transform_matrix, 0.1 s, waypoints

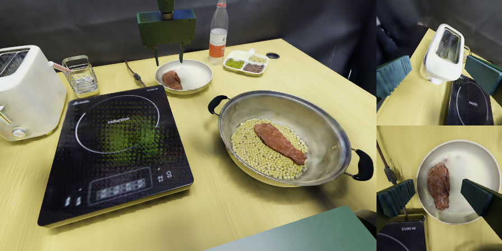R 722 -96 93, 28 -1 -96, -3 -100 0, 75. L 541 369 234, 76 -1 -65, 30 -88 36, 86. Base. Head -14 47. Camera 144 -17 389, 66 -16 -74, -25 -97 -1
right matrix: 0.959 -0.029 0.283 0.722 -0.029 -1.000 -0.007 -0.096 0.283 -0.002 -0.959 0.093; gripper: 0.075
left matrix: 0.580 0.302 0.756 0.541 0.470 -0.883 -0.008 0.369 0.665 0.360 -0.654 0.234; gripper: 0.086
base: 0.000 0.000 0.000
head: -0.244 0.821

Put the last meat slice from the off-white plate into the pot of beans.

right matrix: 0.957 -0.036 0.288 0.728 -0.037 -0.999 -0.003 -0.101 0.288 -0.007 -0.958 0.080
left matrix: 0.580 0.303 0.756 0.541 0.470 -0.882 -0.008 0.369 0.665 0.360 -0.654 0.234
base: 0.000 0.000 -0.001
head: -0.243 0.815
